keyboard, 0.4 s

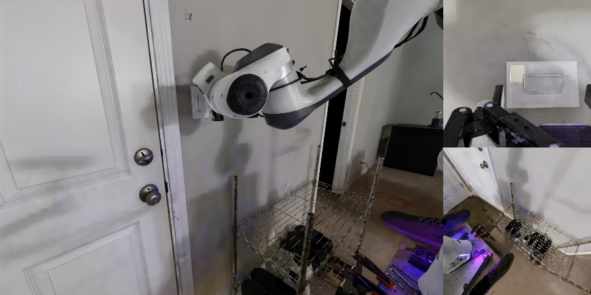R -33 -3 649, -23 0 97, -1 100 0, 87. Camera 533, -1 27 96, 100 3 0

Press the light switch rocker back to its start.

> d5 r4 s8
